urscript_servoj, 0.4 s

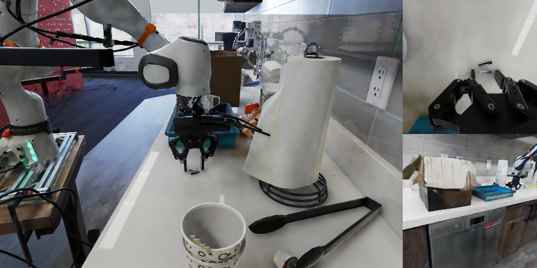R joints -45 28 11 -109 -7 137 -116, 518 -358 12, 0 0 -100, -100 9 0, 45. Camera 383 -968 380, 23 89 -39, 97 -25 0
servoj([-0.7834, 0.4882, 0.1919, -1.9026, -0.1166, 2.3884, -2.0218])
rq_move(125)

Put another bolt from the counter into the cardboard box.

servoj([-0.7843, 0.4843, 0.1926, -1.9057, -0.1163, 2.3875, -2.0221])
rq_move(253)
